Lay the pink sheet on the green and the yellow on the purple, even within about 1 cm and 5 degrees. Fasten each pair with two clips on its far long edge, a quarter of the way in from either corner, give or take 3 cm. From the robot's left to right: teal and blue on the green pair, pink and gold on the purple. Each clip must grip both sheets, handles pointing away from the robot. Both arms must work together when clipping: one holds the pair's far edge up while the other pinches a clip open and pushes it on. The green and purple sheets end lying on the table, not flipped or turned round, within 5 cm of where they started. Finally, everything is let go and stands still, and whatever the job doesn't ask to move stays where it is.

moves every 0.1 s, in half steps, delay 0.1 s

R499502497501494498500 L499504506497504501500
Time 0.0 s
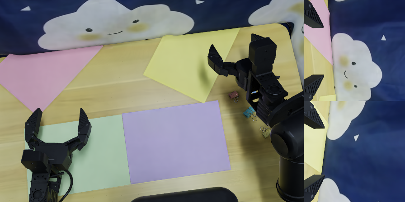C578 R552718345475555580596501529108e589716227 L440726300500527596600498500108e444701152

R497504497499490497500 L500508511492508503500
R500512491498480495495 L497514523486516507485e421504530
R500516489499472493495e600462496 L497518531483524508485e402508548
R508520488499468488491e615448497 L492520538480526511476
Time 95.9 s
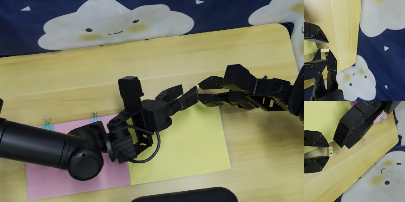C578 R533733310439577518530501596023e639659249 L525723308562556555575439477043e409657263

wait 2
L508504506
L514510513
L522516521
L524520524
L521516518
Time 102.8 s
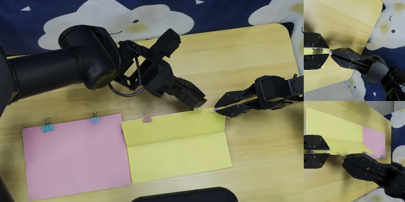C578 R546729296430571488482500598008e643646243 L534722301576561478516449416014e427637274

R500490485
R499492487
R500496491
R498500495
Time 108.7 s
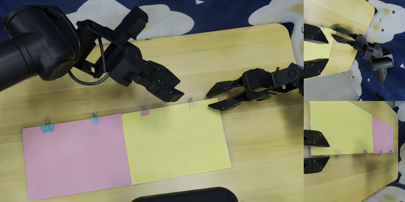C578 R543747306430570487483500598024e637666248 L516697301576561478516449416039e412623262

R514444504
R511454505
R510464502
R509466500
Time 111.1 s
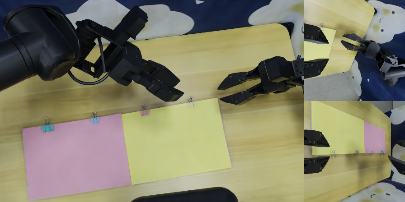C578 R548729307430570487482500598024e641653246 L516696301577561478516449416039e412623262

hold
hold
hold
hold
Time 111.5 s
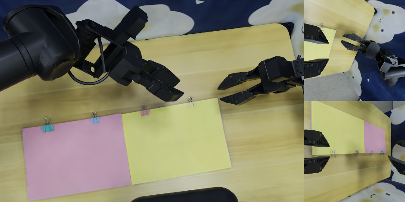C578 R548729307430570487482500598024e641653246 L516696301577561478516449416039e412623262

done
